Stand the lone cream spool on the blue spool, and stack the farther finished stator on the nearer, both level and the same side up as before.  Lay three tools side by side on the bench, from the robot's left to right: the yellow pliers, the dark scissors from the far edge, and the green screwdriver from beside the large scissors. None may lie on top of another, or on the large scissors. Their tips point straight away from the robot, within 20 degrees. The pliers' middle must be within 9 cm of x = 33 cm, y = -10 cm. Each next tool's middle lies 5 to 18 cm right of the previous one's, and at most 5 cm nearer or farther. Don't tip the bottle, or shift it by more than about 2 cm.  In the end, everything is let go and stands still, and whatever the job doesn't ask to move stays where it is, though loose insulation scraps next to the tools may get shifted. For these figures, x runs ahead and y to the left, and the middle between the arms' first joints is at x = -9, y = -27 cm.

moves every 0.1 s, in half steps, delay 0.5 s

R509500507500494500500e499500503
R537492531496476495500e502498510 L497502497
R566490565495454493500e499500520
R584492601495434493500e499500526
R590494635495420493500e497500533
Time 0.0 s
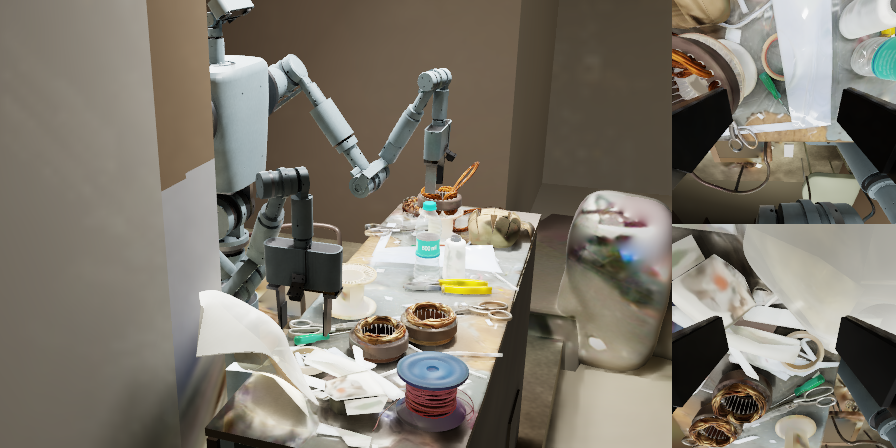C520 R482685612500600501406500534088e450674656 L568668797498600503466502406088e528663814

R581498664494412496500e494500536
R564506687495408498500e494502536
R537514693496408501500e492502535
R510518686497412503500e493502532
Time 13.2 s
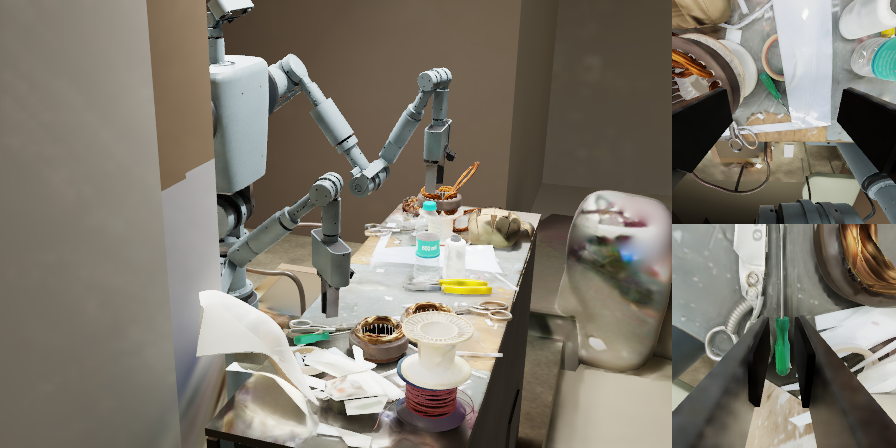C520 R495705667499600500536500407018e430683674 L568668797498600503466502406088e528663814

hold
hold
R511518500e494502502
R532560507e487504505
R542590515e481506507
R530574512e485504505
R509532507e492502501
R499506503
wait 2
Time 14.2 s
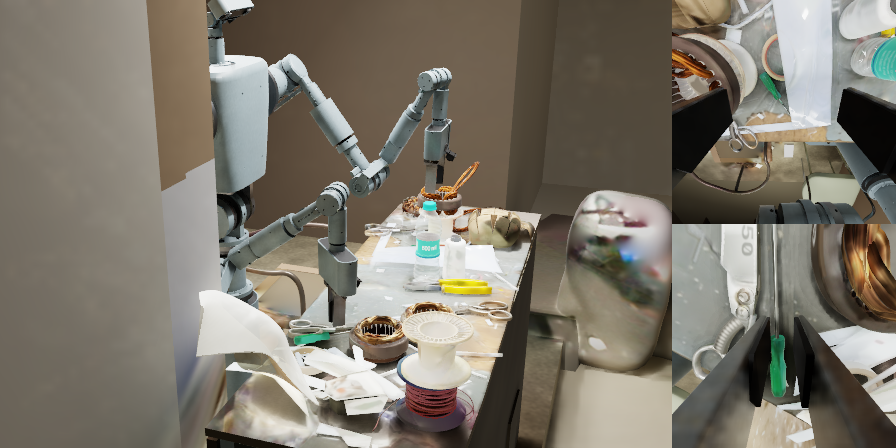C520 R501716668500600499536499407018e428684674 L568668797498600503466502406088e528663814

hold
R500500500500500500483
R500500500500500500482
hold
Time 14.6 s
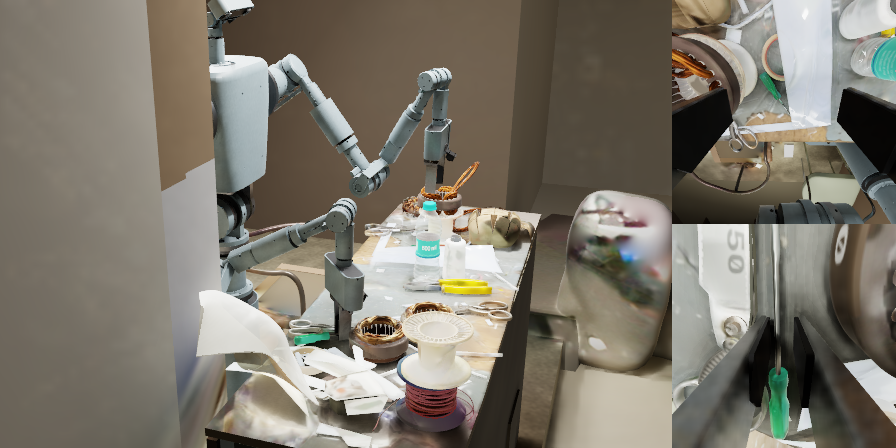C520 R502720669499600499536500407018e427684675 L568668797498600503466502406088e528663814

hold
hold
hold
hold
R500478500
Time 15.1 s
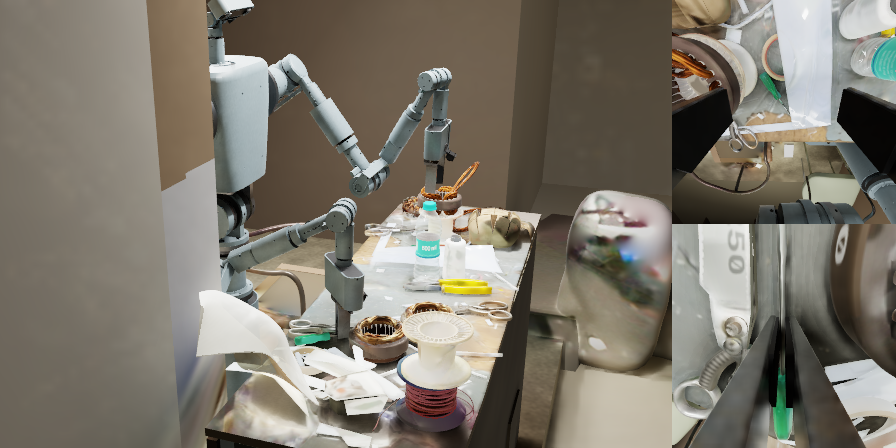C520 R502720669499600499536500407004e427684675 L568668797498600503466502406088e528663814

R500456500
R518444527499516498497e540484492
R534436553499534498497e553472506
R538442557499536498497
R538452558500536500497
R521474535500520500497e528480511
R506492511e510500486
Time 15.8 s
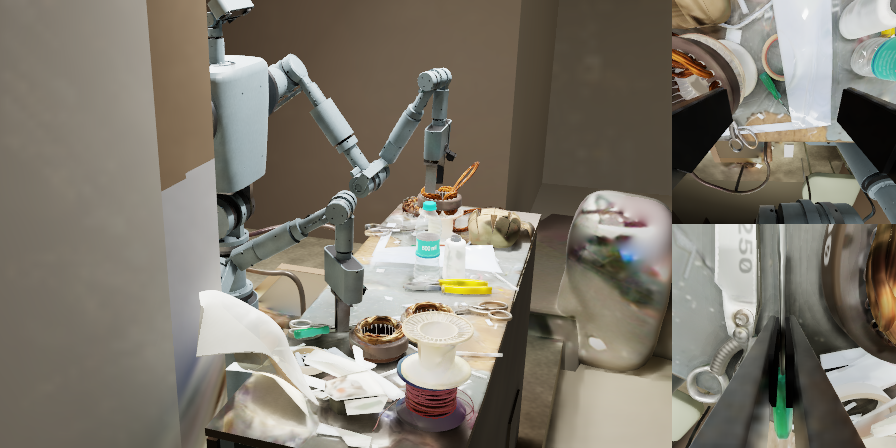C520 R502714670499600499533500405004e430682675 L568668797498600503466502406088e528663814

hold
hold
hold
R503502503e501500497
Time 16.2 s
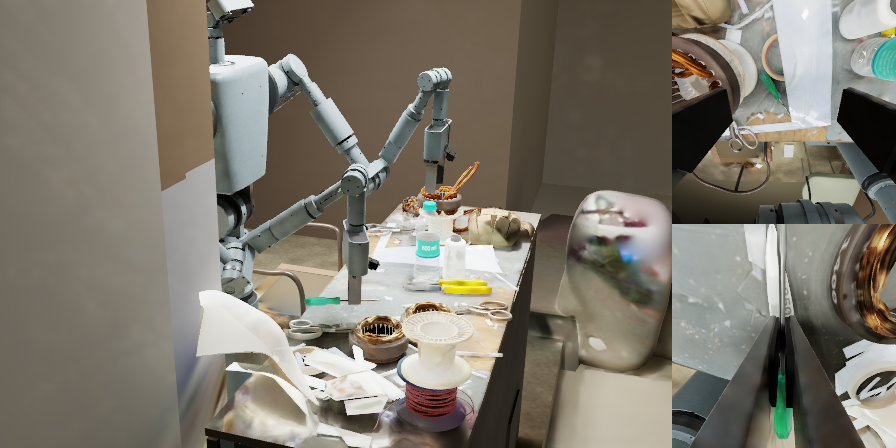C520 R510703683500600499508499400004e440676680 L568668797498600503466502406088e528663814

R511510513500506500497e504502492
R520522525499514498497e503502486
R524532532499520498497e506504481
R524540536499524498497e506504476
R520546537500526500497e508504476
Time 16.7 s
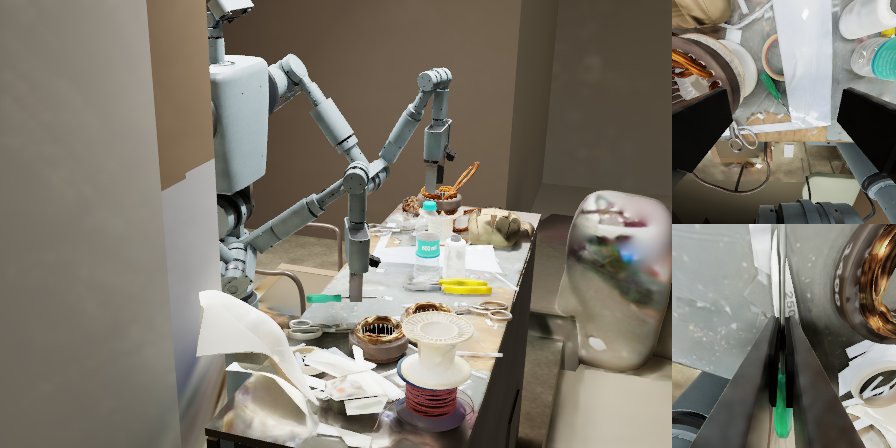C520 R510703683499600499507499400004e441676679 L568668797498600503466502406088e528663814

R516548532501526502497e508502476
R511546526501524502497e507502478
R504538518499518503497e506502483
R502522510499512503497e505500490
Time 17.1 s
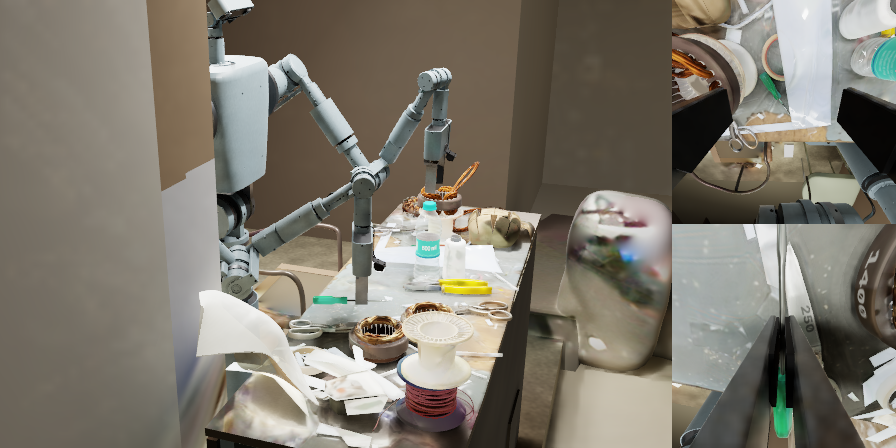C520 R515709690501600499491499400004e442677675 L568668797498600503466502406088e528663814

R501508504e503500497
hold
hold
hold
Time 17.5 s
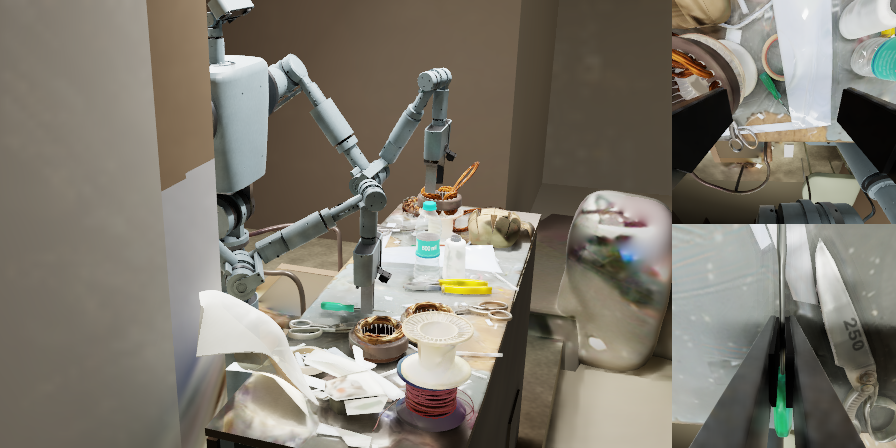C520 R517718696500600499475499403004e443677671 L568668797498600503466502406088e528663814

hold
R500500500500500500540
R500500500500500500540
R500500500500500500534
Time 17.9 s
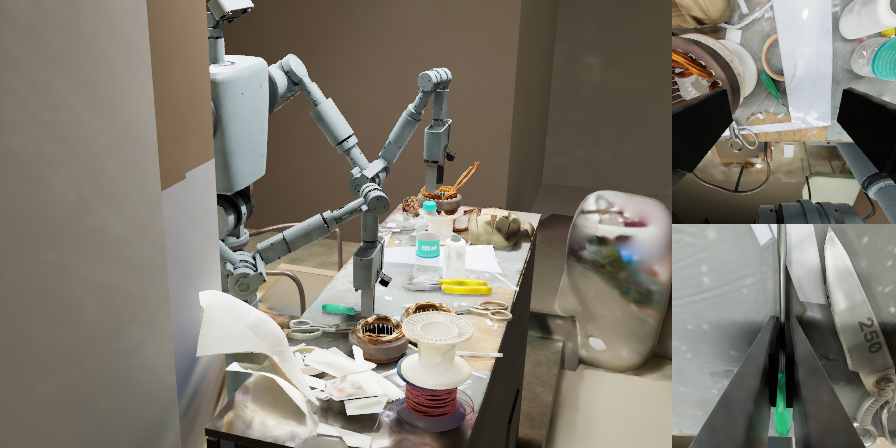C520 R517720696499600499471499404004e444677670 L568668797498600503466502406088e528663814

R500500500500500500513
hold
hold
hold
hold
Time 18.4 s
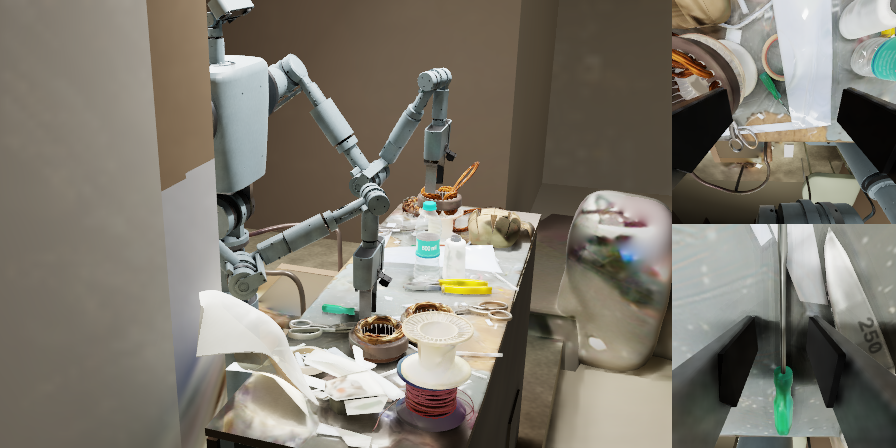C520 R517720696499600499471499404045e444677670 L568668797498600503466502406088e528663814

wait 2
R500478500
R500456500
R533442490
R563434481e576450464
R578436476499482498500e588438449
R587438470499466498500
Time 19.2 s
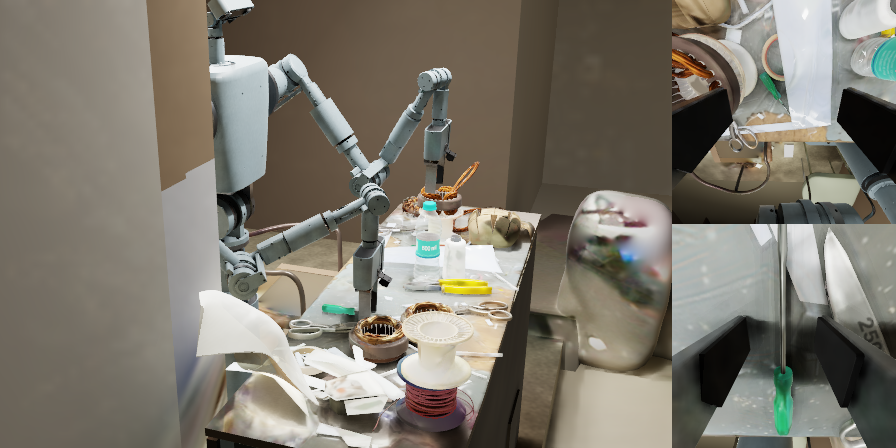C520 R517719696499600499471498404052e446676669 L568668797498600503466502406088e528663814

R580444473500464500500
R570450476500464500500
R539472486499480498500
R509492497
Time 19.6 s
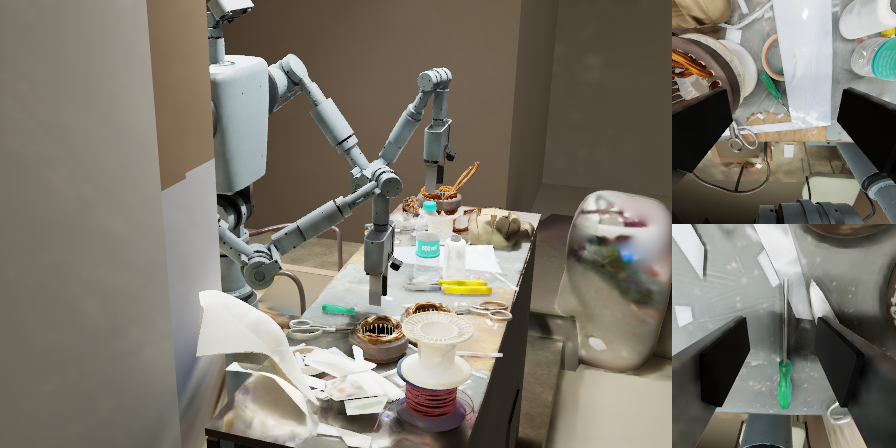C520 R528705693499600499477499403052e457668665 L568668797498600503466502406088e528663814

hold
hold
hold
R514504497500494500500e508490497
